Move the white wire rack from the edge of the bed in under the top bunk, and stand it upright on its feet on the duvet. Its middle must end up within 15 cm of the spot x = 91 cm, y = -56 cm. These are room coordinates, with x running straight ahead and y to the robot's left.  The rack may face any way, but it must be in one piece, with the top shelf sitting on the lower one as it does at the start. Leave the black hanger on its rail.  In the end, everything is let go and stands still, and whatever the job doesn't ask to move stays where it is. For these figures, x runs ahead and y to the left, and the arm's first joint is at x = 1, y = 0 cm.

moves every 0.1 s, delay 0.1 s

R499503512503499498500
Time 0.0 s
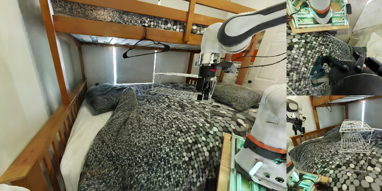C521 R575553373494597476427479435087e671468315

R497506523506499496500
R495511544512497492500
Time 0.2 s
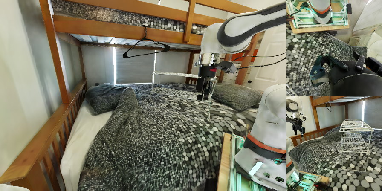C521 R575553374495597477427480434087e670468315

R492514560517496488500
R489517576521495484500
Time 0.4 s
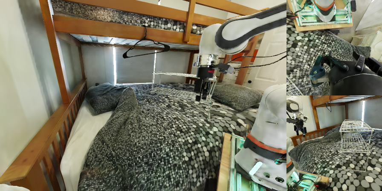C521 R575555378497598481428484433087e669467316

R487519586524495482500
R486521592526495480500
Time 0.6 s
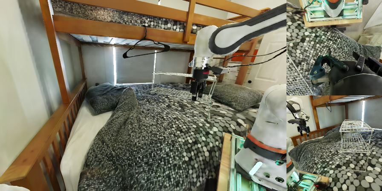C521 R575557387504600492429497430087e663464318

R485523595527495479500
R486523595528495478500
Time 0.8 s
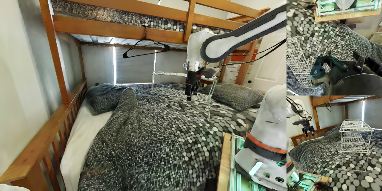C521 R574561404516598511433519428087e651459324

R485524595529494478500
R486524594531494478500
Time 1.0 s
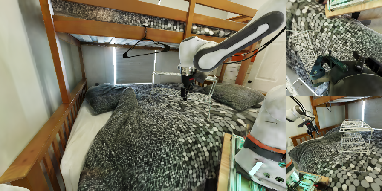C521 R574564418528592527439538431087e641456330

R486525594533493478500
R487525590534493478500
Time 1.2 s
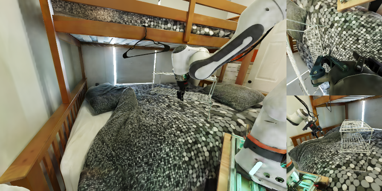C521 R574566428536585539446553435087e634455336

R488525587534493478500
R491523582535494478500
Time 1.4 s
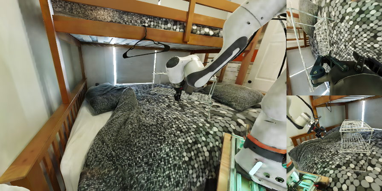C521 R574570445545567560460575446087e623456349

R493521578535494478500
R494519567533494480500
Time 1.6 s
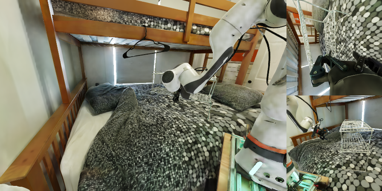C521 R575573453548553569470585456087e617458358

R495517557531494482500
R495512544525496486500
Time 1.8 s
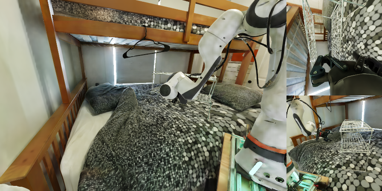C521 R576576466551530581485595474087e608465372

R496507534521497489500
R495501522514498494500
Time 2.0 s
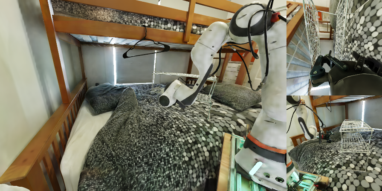C521 R576579472550516585493599485087e603470379

R494497514509499497500
R495493508506500499500
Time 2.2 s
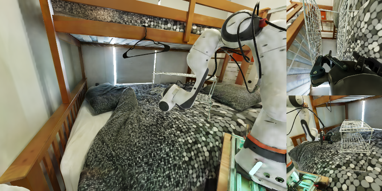C521 R576581475550509586497600491087e599474383

R495491506504500500500
R497491505504500500500
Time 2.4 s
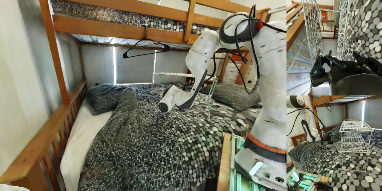C521 R576581475550508587498600493087e599475384

R498492504503500500500
R499495503
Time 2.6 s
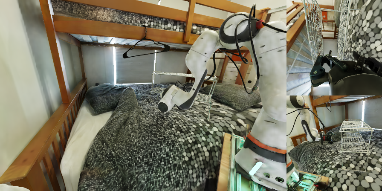C521 R575580476550507587498600493087e598475384

R499497502
hold
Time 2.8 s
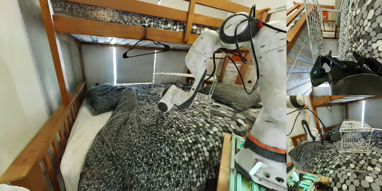C521 R575579476550506587498600495087e598475384

hold
hold
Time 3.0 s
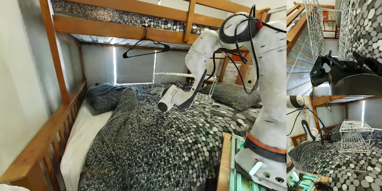C521 R575579476550505587498600495087e598475384

hold
R507505511
R513508523
R521518537
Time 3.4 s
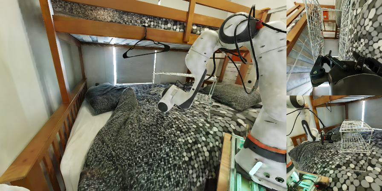C521 R576578478549504587498600496087e598476384

R526528547498499502500
R528531552497499503500
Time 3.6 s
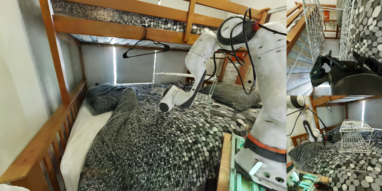C521 R579579483549502587499600498087e598477386

R528530553497500503500
R523522547497500502460
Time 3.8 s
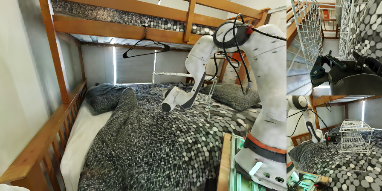C521 R584583490549502587499600498087e599480390

R518516541497500502460
R511512530497500502460
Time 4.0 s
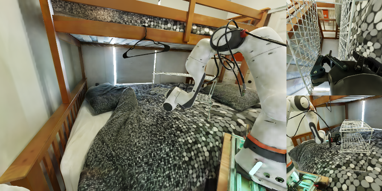C521 R588585497549502587499600498080e600482393

R507509523497500502460
R503508514496499502460
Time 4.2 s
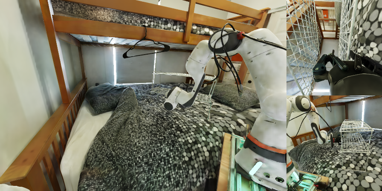C521 R590586502549502587499600498062e600484395

R500508508496499502460
R500507504496499502460
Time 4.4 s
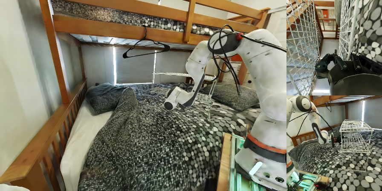C521 R591586504549502587498600498043e600484396

R500507502496500502461
R500507502496500501471
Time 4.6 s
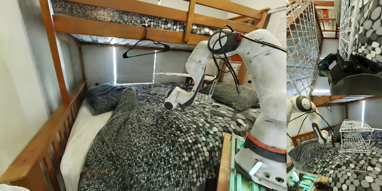C521 R591587504549503587498600498025e600484396

R500504503497500501479
R500491503499500500489
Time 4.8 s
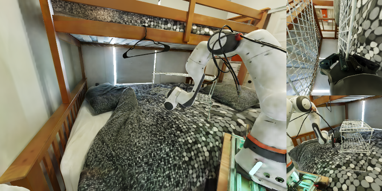C521 R591588504549504587498600497009e600485396

R500482501500500499493
R500472499501500498493
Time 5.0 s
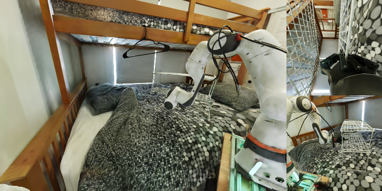C521 R591587505549503587498600497007e601485397

R500461497502500497493
R500456497503500496493
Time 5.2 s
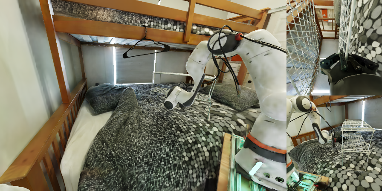C521 R591587505549504587498600497006e601484396

R501450496504500495493
R503452496505500495493
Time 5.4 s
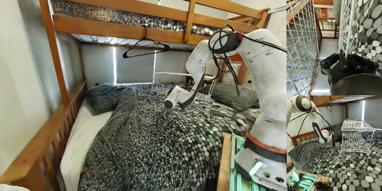C521 R590586506548505587497600496006e601484396

R504454495505501495493
R504457495505501496493
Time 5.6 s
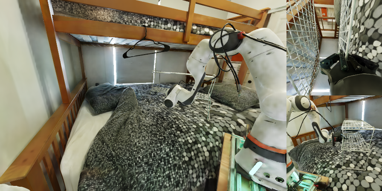C521 R590585506548505588498600495006e602483395

R504460496505501496493
R504460496506501496493
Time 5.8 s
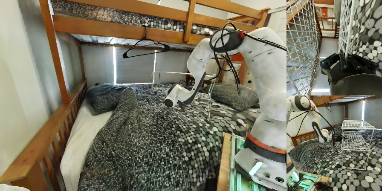C521 R590584505548505588498600495006e602482395

R505460496506501496493
R504462496506501496493
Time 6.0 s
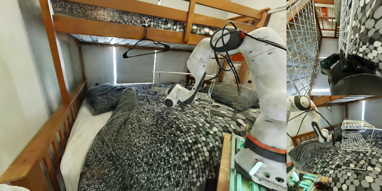C521 R590583505548505588499600495006e602481394

R503468497505501497493
R501478498504501498493
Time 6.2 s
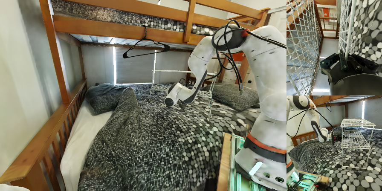C521 R591578505548502587501600497006e603480393

R499489498
hold
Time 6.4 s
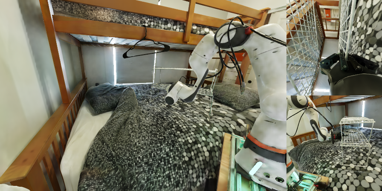C521 R591574504549500587502600499006e604478391

R499505501
R500506502
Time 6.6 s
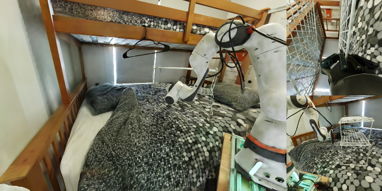C521 R591573504549499587502600500006e604477390

R500505503
R499505504
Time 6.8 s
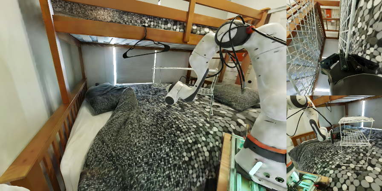C521 R591573504549499587502600500006e604477390

R499504503
R498503503
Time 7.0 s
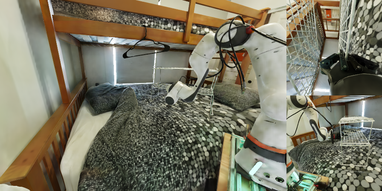C521 R591573504549499587503600500006e604477390

R498502504
R498501504
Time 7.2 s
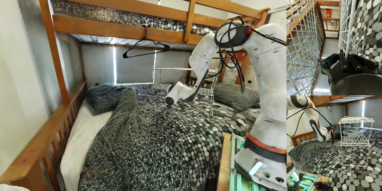C521 R591574504549499587503600499006e603478391

R498500503
R499500502
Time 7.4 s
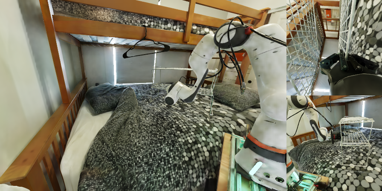C521 R591574504549499587503600500006e603478391

hold
hold
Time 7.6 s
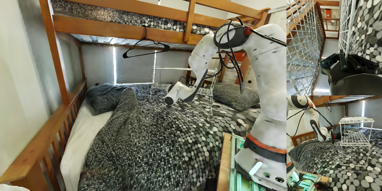C521 R590574505549499587502600500006e603478391

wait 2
R495490506500498500493
R490480513500497501493
R482473524499494500493
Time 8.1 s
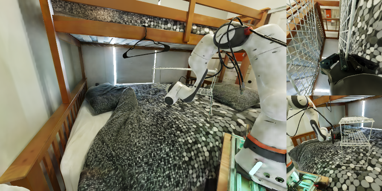C521 R590574505549499587502600500006e603478391

R475469533498491500493
R466473544497488499493
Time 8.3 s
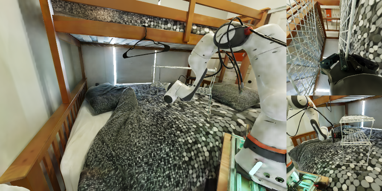C521 R588570508548498588501600501006e603478391

R461479551496486499493
R457488558496485499493
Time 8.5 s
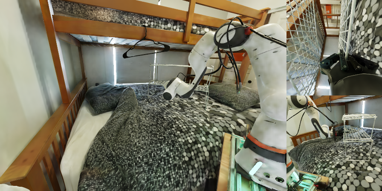C521 R583566514544499590500600501006e604478391

R455497563496485499493
R453504567496484498493
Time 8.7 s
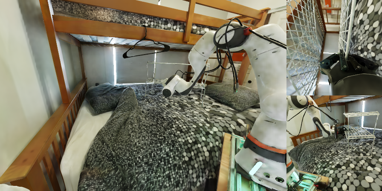C521 R577563521538500593499600500006e604479393

R451508569496484498493
R450512570496484498493
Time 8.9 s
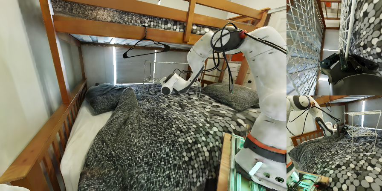C521 R573562528533501594499600500006e603481395

R450514569496485498493
R453517565497486498493
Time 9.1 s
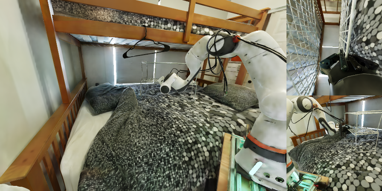C521 R565563539525502597499600498006e602487400

R456520561497486498493
R463524552498488499493
